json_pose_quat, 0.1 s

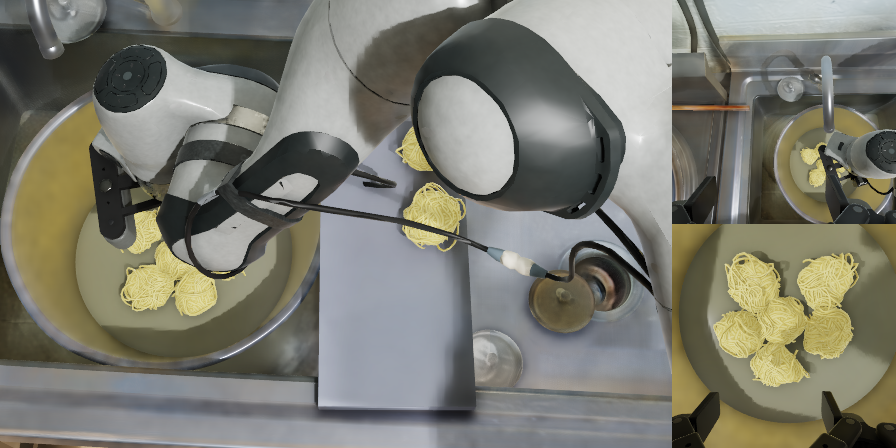R 390 147 -107, 1 -7 -100, 97 24 -1, 86. L 350 355 385, 46 0 -89, -3 -100 -2, 90. Camera -39 -14 950, 38 1 -92, 3 -100 0
{"right": {"position": [0.390, 0.147, -0.107], "rotation": [0.027, 0.616, 0.787, -0.026], "gripper": 0.086}, "left": {"position": [0.350, 0.355, 0.385], "rotation": [0.004, -0.971, 0.019, -0.239], "gripper": 0.090}}

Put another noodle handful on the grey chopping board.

{"right": {"position": [0.388, 0.149, -0.127], "rotation": [0.028, 0.609, 0.792, -0.035]}}
